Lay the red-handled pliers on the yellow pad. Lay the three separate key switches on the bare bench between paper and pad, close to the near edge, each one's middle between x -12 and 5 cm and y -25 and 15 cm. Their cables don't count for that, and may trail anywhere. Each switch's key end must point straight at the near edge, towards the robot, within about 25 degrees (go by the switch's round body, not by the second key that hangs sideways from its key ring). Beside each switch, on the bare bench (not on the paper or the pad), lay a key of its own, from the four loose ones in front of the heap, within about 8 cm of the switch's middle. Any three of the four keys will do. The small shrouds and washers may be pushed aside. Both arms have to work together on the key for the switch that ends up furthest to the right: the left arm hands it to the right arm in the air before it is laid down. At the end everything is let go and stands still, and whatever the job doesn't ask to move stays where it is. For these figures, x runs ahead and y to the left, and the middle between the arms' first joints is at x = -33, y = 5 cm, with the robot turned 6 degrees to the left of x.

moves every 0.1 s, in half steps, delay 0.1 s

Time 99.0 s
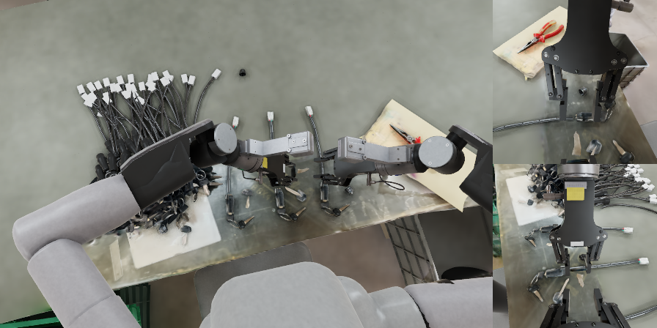C574 R542715307427568508507496600031e644650244 L531727308565576501501501400029e421665262

R480520506493494503500
R481518504496496501500
R485516503496498501500
R491510502
R494510501
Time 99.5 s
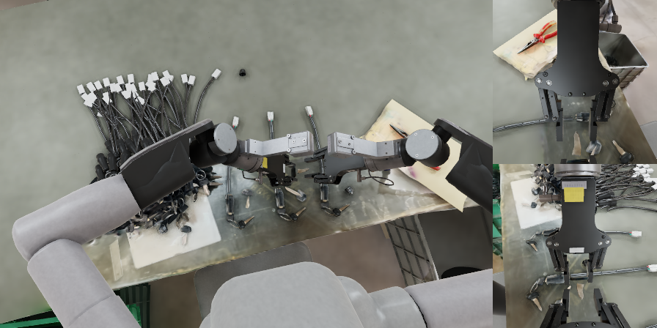C574 R537719308425566503504500600031e643656251 L531726308565576501501501400029e421665262

R492510500
R492512500
R492512500
R492512500
R494510499
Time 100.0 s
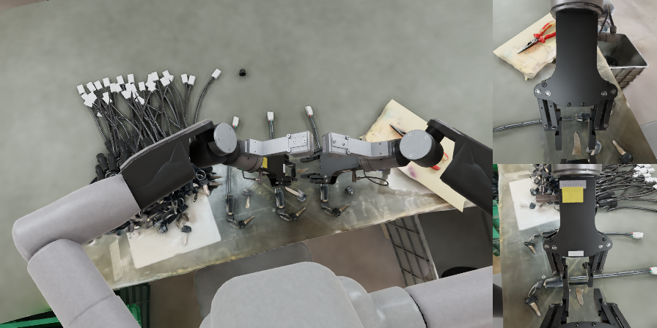C574 R535721308425566503504500600031e642658253 L531726308565576501501501400029e421665262

R498506500
R502504500
R502504500
R502504500
R502504498
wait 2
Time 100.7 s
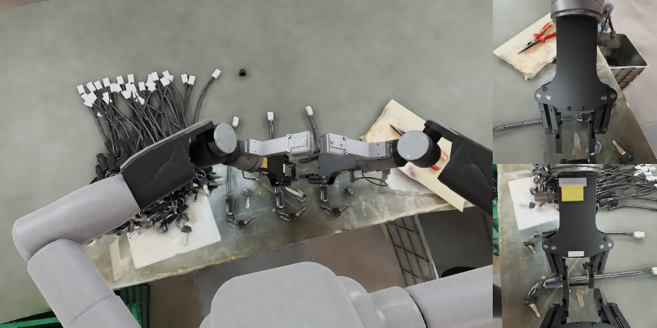C574 R535722308425567503504500600031e642659253 L531726308565576501501501400029e421665262

hold
hold
R500500500500498500470
R500500500500498500470
R498498502500500500483
R500498502500500500493
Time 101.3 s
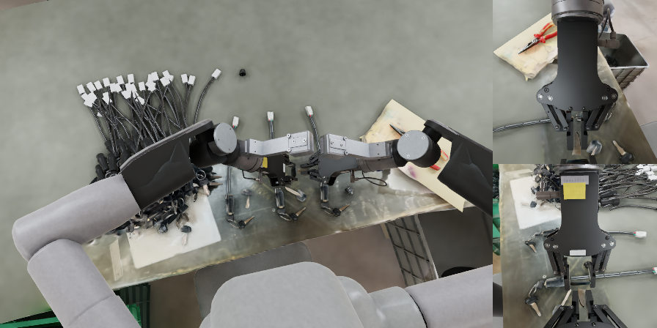C574 R535722308426567502503501600008e642659254 L531726308565576501501501400029e421665262

R500500502500500500493
R500500502500500500493
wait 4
L500500500500500500514
L500500500500500500514
L500500500500500500512
hold
hold
